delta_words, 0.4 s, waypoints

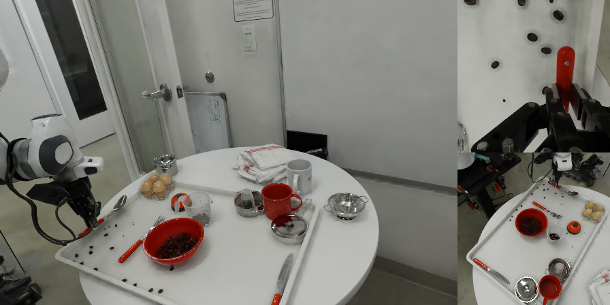R -488 514 713, 0 100 -1, -89 0 46, 14. Camera 576, -6 43 90, 99 14 0

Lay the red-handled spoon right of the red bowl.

R right 124 up 43 near 88 tipaway 0 close 14
